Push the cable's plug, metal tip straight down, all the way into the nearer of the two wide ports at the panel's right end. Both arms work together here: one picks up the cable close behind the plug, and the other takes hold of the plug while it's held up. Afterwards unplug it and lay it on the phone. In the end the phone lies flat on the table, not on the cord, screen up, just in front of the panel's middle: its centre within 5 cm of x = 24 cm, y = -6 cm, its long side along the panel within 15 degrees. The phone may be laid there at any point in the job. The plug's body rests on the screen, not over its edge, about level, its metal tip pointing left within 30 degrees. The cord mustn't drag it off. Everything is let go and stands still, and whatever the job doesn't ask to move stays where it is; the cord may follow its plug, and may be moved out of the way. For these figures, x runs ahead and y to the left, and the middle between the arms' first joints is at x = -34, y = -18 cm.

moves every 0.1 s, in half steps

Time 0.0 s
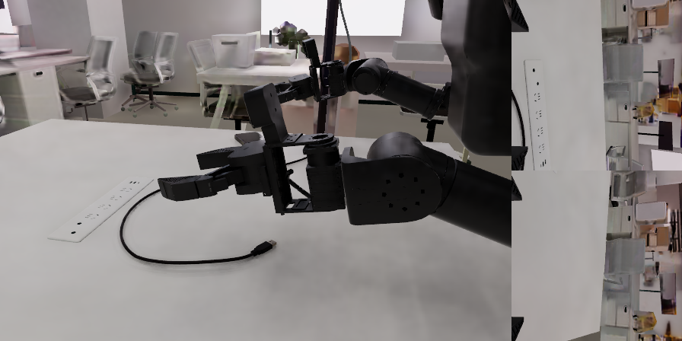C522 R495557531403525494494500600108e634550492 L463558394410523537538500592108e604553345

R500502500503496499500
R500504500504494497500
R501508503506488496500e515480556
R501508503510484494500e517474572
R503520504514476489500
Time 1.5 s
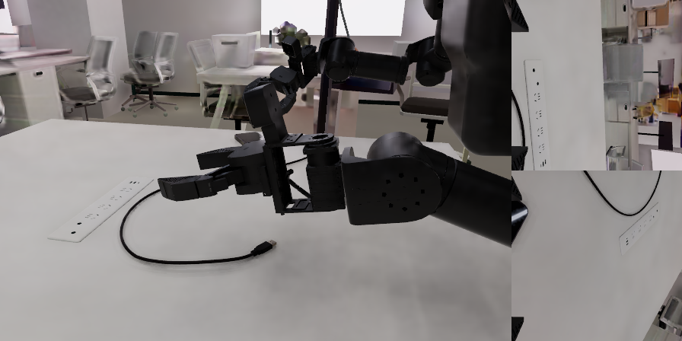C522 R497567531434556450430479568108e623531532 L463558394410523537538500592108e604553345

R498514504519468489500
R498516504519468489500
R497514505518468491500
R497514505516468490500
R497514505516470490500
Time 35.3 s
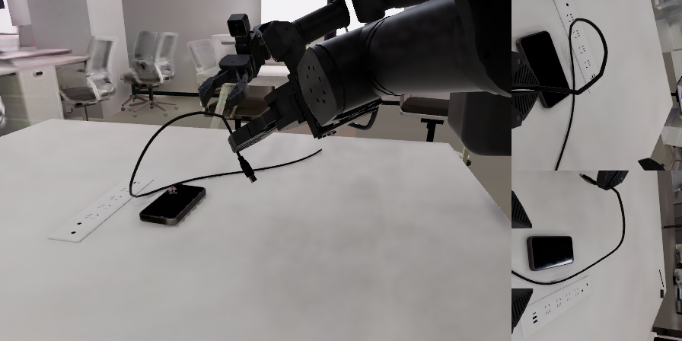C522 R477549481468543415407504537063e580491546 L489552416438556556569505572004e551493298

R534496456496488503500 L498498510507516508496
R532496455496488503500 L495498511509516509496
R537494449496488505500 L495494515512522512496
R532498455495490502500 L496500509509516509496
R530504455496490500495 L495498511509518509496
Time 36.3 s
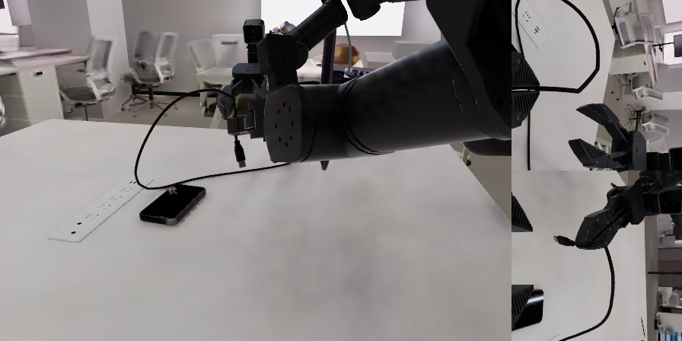C522 R491548456485535407401502517055e574487544 L490547427459531586591509540004e550496299

R498502462499494502495e462484478 L492494525512530508496
R496504476e467482482 L491492524512532508496
R497504488502498501500 L490492526512532508496
R495500497 L487492527511532505496
R495498502 L492492527511532505496
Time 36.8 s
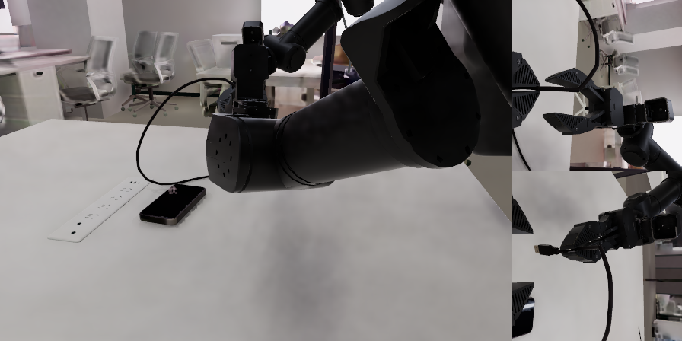C522 R491549450487534407401502514051e569486541 L491545435488518598599511510004e540502307

R494500504 L486492516507516503496
R496500503 L488494512505512503496
L495492515507518503496
L492492516507518503496
L491496509504510502496
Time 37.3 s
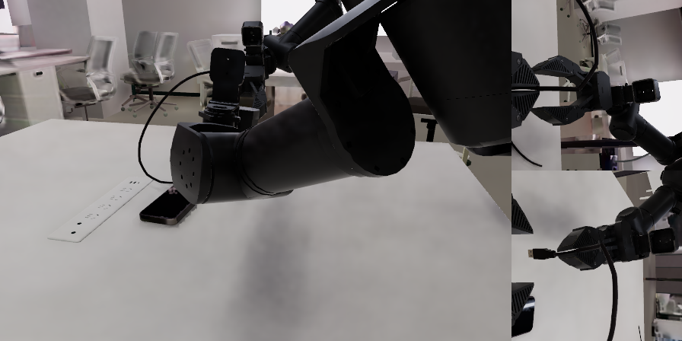C522 R491549451487534407401502514051e569486541 L491543438502513599599513496004e534506314

L491496509504510502496
L495494511504514502496e488522525
L492494512504512502496e489522523
L491494509504508502496
L494494508504506502496
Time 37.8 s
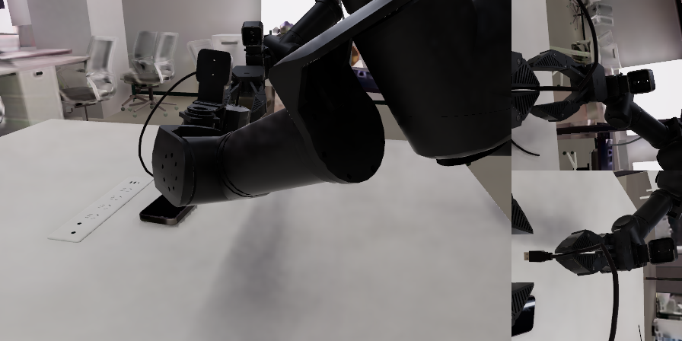C522 R491549451487534407401502515051e569486541 L491543441513510599598514486004e531510320

L494496504
L496498500
L496496500
L496496500
L496496500
hold
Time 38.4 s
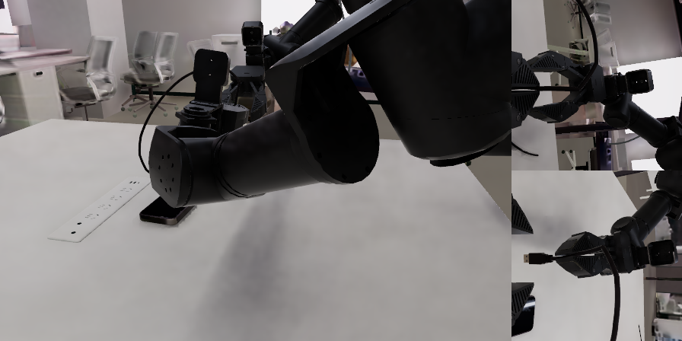C522 R491549451487534407401502515051e569486541 L490542441514509599598514485004e530511321

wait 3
R497502492500498500495
R496504485500498500495
R496510471500498500489
R495514464501498498491
R498510472501498498494
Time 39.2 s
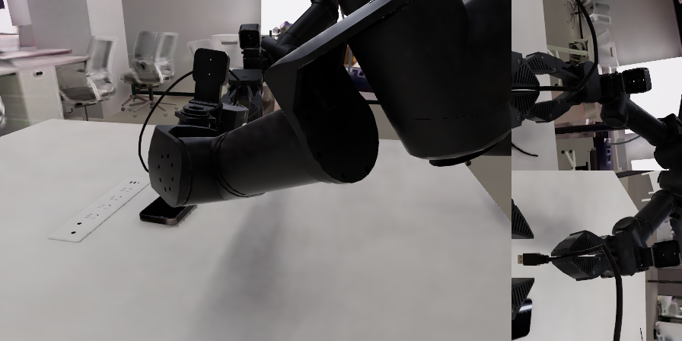C522 R490551446488535407401502513041e566486538 L490542441514509599598515485004e530511321

R497506479500498500491
R496508480500498500492
R498508477500498500494
R497506483
R498506486500500500492
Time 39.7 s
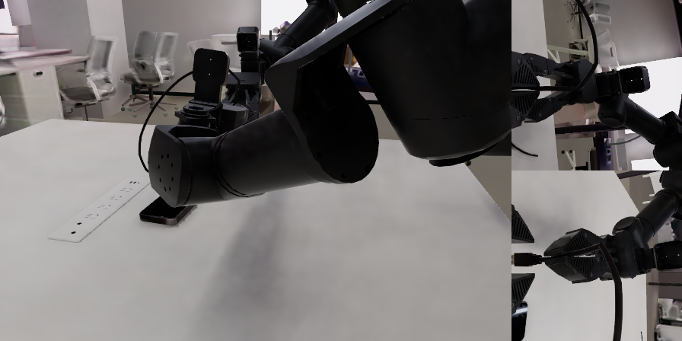C522 R489552441489535407401502512032e563487536 L490542441514509599598515485004e530511321

R497506488500500500493
R501506485501500498495
R499506488
R501502489498500499489
R498500490497500501489
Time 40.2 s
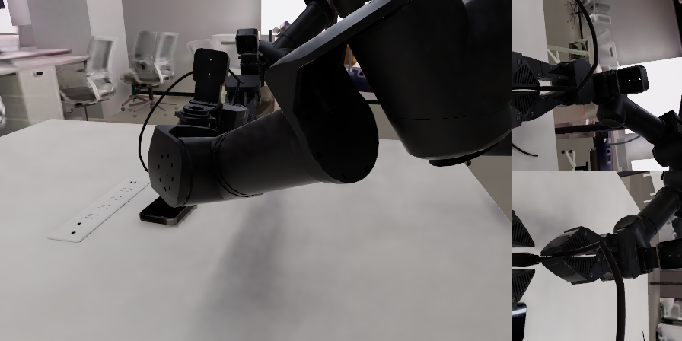C522 R489553439489536407401502512023e562488535 L490542441514509599598515485004e530511321

R498502495500500500484
R499500497500500500489
R501500498500500500492
R501500498500500500492
R501500498500498500492
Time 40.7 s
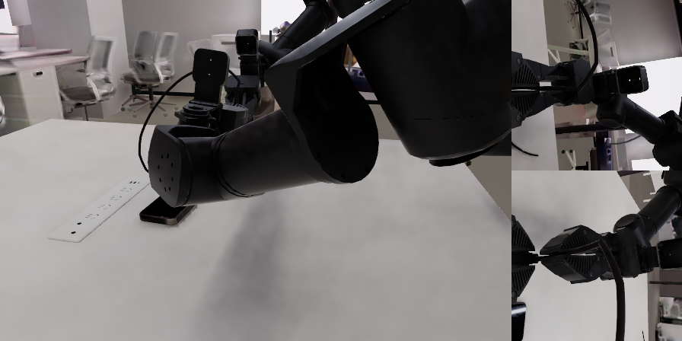C522 R488554439489536407401502513015e562488535 L490542441514509599598514485004e530511321

hold
R501500498498500499485
hold
hold
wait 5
L502500501500500500514
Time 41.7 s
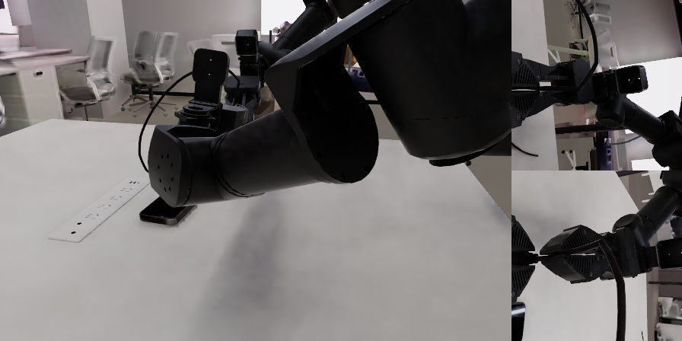C522 R488554438489535407401502513015e562488535 L490542441514509599598515485005e530511321

hold
hold
L501502498500502500494
L501502498500502500491
L498502499500500500494
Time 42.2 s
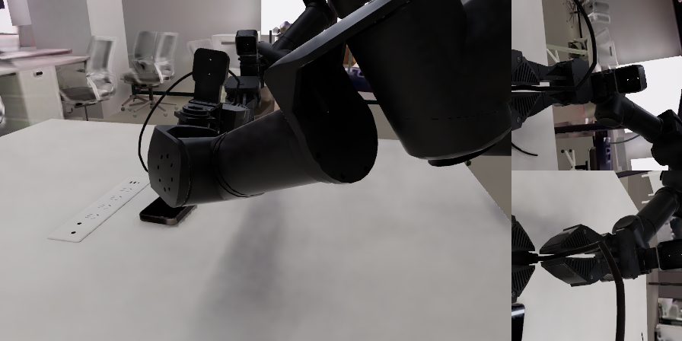C522 R489554438489535407401503512015e561488534 L490542441514509599598515485007e530511321

hold
hold
hold
hold
L500500500500500500510
L501500498500500500510
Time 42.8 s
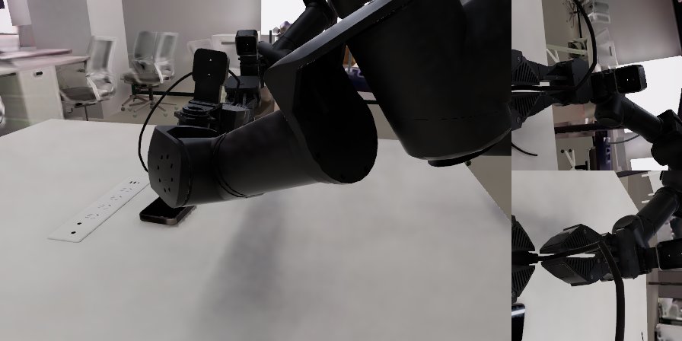C522 R489554438489535407401503512015e562488535 L490542442514509599598515485010e530511321

R497500501 L498500490500500500525
R495500502502504501490 L498500481500500500521
R488502507502512501490 L495498464498498499533
R483502512501516498490 L495496455498498499524
R476506517502522496490 L493496444496496498530
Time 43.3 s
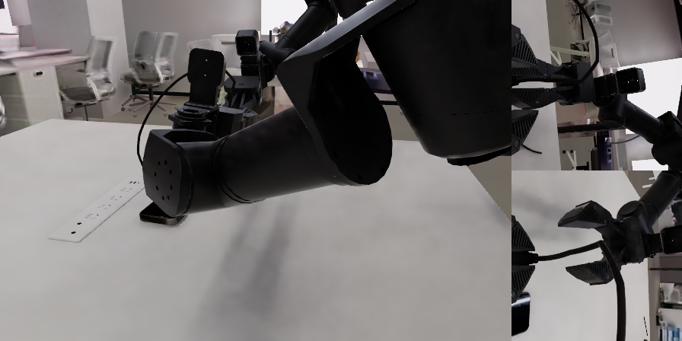C522 R485554440480536409403503522015e563487536 L489542434513510599598514486049e533508317

R467506518501528498490 L494496437493494497521
R466506521501532498490 L493498430486488496523
R465508523502536496490 L497498432483484494515
R462506524502536496490 L499500433479482492515
R463506522502534496490 L500502436476480491510
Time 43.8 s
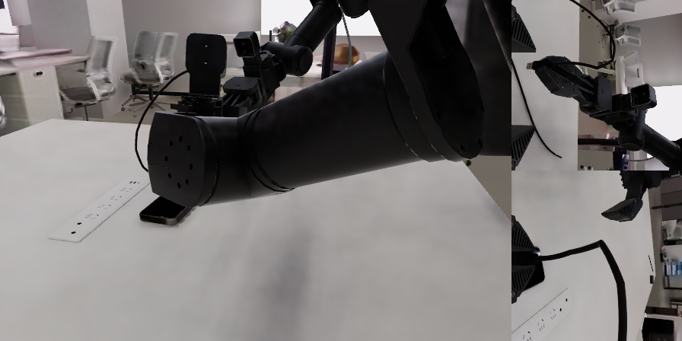C522 R474556447453538420415504552015e567487539 L486542416500524597600507498078e544499304

R463508522502534496490 L500500436475478492513
R462506520501534498490 L501500436475478492509
R462504520501536498490 L500498438477478493511
R464508516502536496490 L499496442478478494508
R464510510502534496490 L499496451481482493509
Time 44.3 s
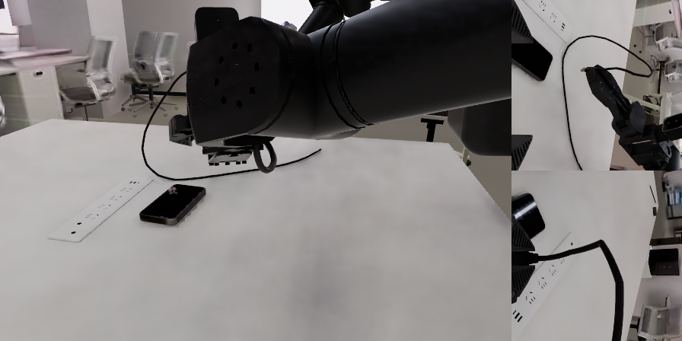C522 R463558454430541442438504578015e566487538 L485544399483546587598501518093e558488294

R463510507501534498490 L499494460485486495506
R463514503499534497490 L499494473490492498505
R461516497500534496490 L500496482494494499500
R458516496502534496490 L501498494
R456514495501534498490
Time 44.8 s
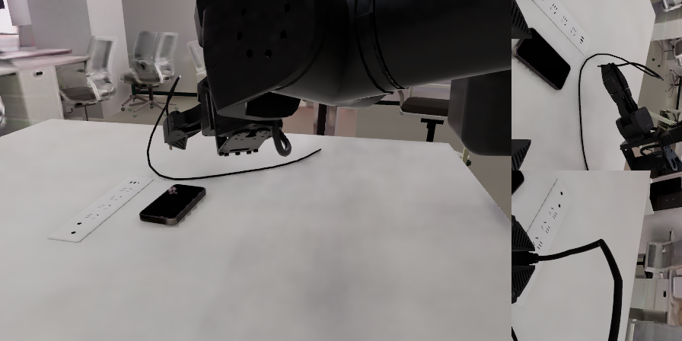C522 R452561457415543469467504594015e558491530 L484544393479552583597500525099e564485292

R459516494501534498490e465536452
R459518494501534498490
R457518493499536497490
R456518495500536496490
R459518494501532498490
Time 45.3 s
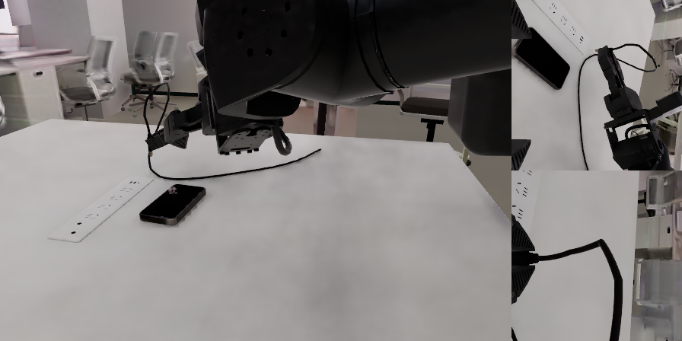C522 R440565458411545499500502600015e549499516 L484543394479552583597501525099e564485292

R461518495501530498490
R478518494499518497490
R483514494500512500490
R483520503501514498490
R485520495499514497490
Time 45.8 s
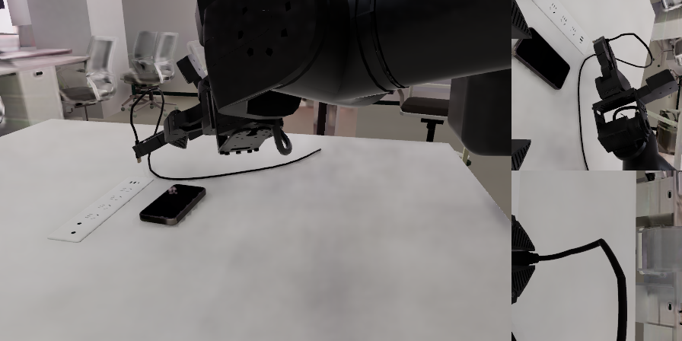C522 R434569458412546514516502599015e545504503 L484543394479552583597501525099e564485292

R490512498500508500490
R495512497500504500490
R496514500500506500490
R495516497500506500490
R495514497499504497490
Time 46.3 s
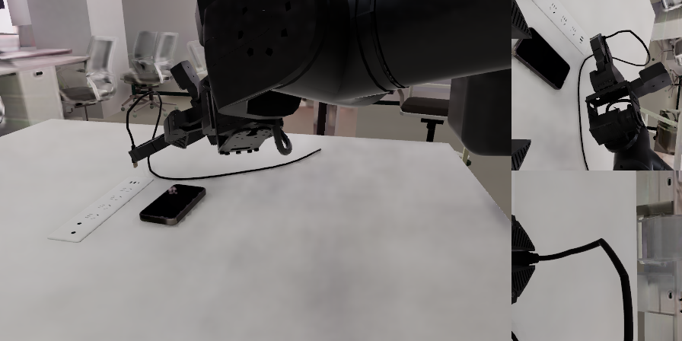C522 R432572458413546518521501598015e544507498 L484543394479552583597501525099e564485292

R496512498499504497490e506520487
R495510497e506524487
R501514498
R501508498
R502502496
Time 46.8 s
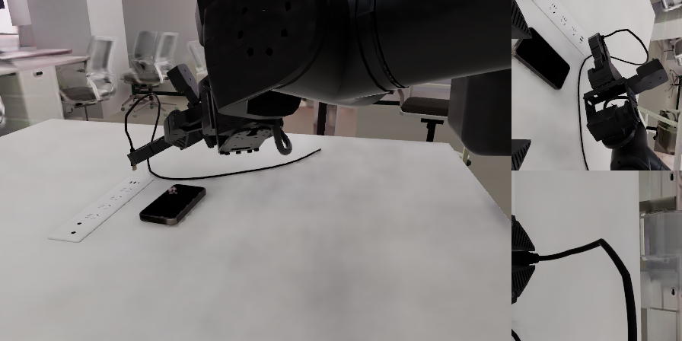C522 R431573458414547520523501597015e544509496 L484543394479552583597501525099e564485292

R502502496
R502502496
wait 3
R499508497
R498514499
R498518504
R497518505
R498520504
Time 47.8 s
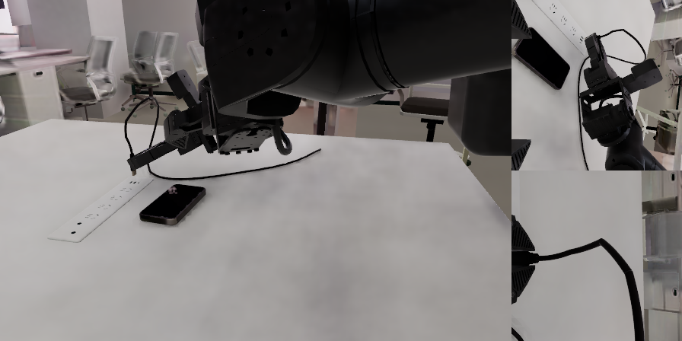C522 R431576458414547519523502597015e545511495 L484543394479552583597501525099e564485292

R499520502
R499518502500502500490
R498518504
R499516502
R501512503
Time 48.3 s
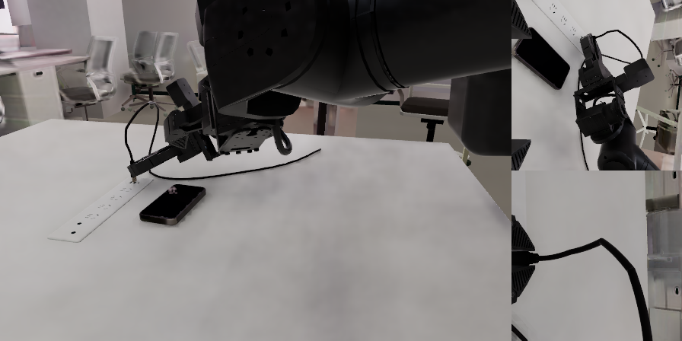C522 R430580458414547520524502597015e545513492 L484543394479552583597501525099e564485292

R502508501e509516500
R504508502e508516502
R504510506
R503508508
R501508507
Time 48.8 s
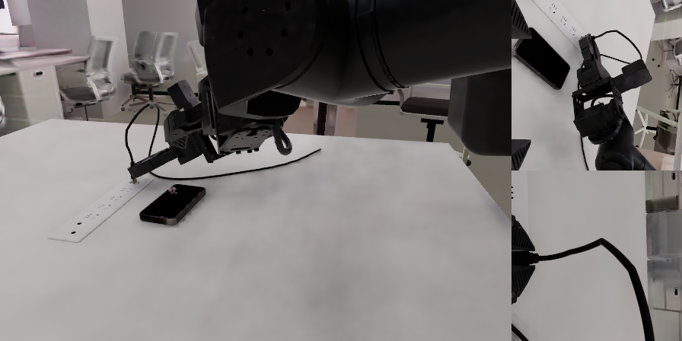C522 R430581458414546520523502597015e547516492 L484543394479552583597501525099e564485292

R500508504
R500508504
R500508504
R501510503
R501510503
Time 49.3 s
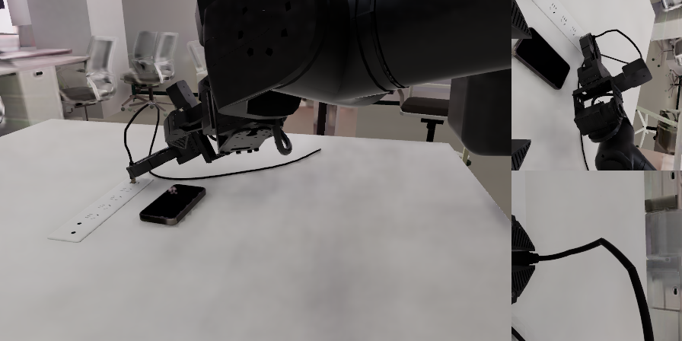C522 R430581458414546520523502597015e547516491 L484543394479552583597501525099e564485292

R502514501
R502516501
R505518503
R508522502e510518498
R510524502e512518499
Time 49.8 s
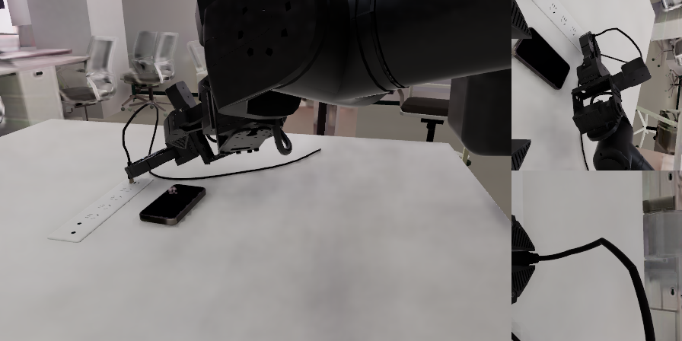C522 R429581458413545520523502597015e547517490 L484543394479552583597501525099e564485292

R512526503
R514530504
R515532505
R516532503501500494490
R516532503501500494490
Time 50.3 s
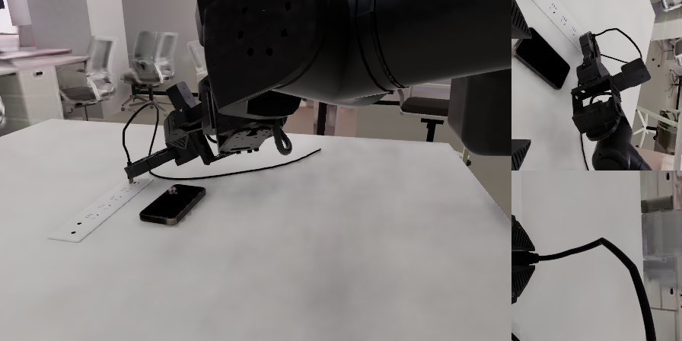C522 R429581458413544520524503597015e548518490 L484543394479552583597501525099e564485292

R516532503501500494490
R516532503502500492490
R516532503502500492490
R516530503502500492490
R516530503502500492490
R516532503502500492490
R514528502501500494490
R514526502501500494490
R512520503502500492490
R510514502502500492490
R508508502
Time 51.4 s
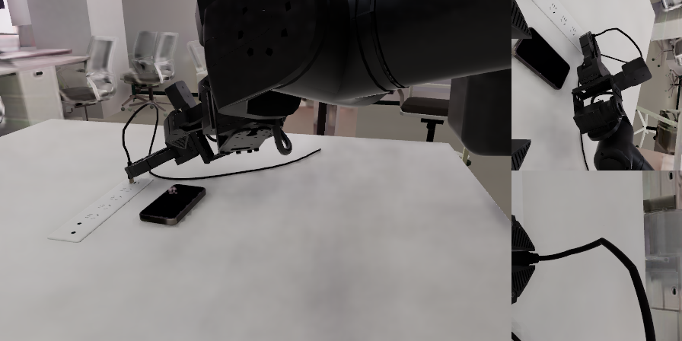C522 R429581458413546520524503597015e547517490 L484543394479552583597501525099e564485292

R505504503
R502498501
R499492502
R497490501
R494488504
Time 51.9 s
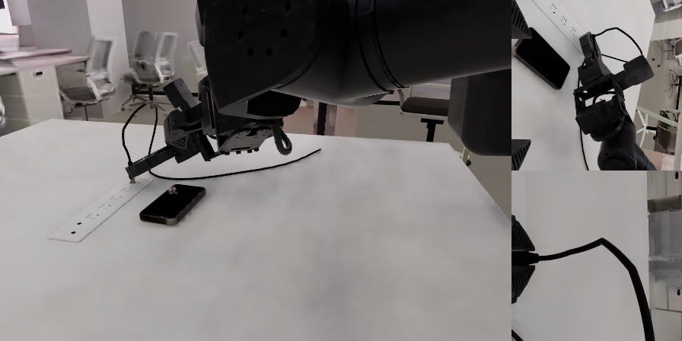C522 R429581458414548520523502597015e547516491 L484543394479552583597501525099e564485292

R496492505
R496494503
R498496504
R498496504
R498496504
R498496504
hold
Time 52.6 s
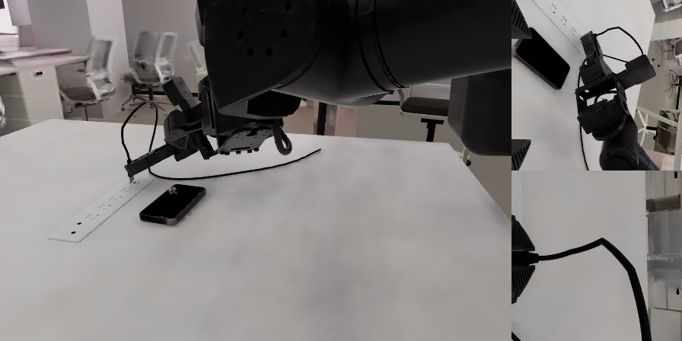C522 R429580458414548520524502597015e547516491 L484543394479552583597501525099e564485292

hold
hold
R504504502
R509506504
R507510503
R506514501
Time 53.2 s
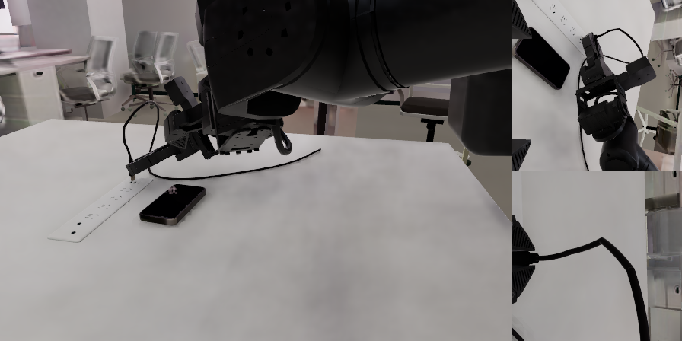C522 R430580459414547520524502597015e547516492 L484543394479552583597501525099e564485292

R505514498
R506512496
R505512498
R504510497
R501508498
